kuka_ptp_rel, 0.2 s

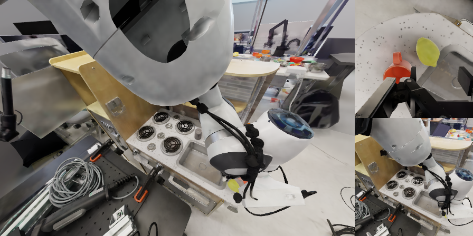R joints -23 53 -12 -100 28 154 -90, 530 -371 87, 6 0 -100, -57 82 -4, 61. Camera 291 -296 574, 58 44 -68, 55 -83 -7

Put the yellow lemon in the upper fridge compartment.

PTP_REL {A1 -2.07, A2 2.95, A3 0.86, A4 3.52, A5 0.55, A6 -1.69, A7 0.83}
GRIP(60.9)
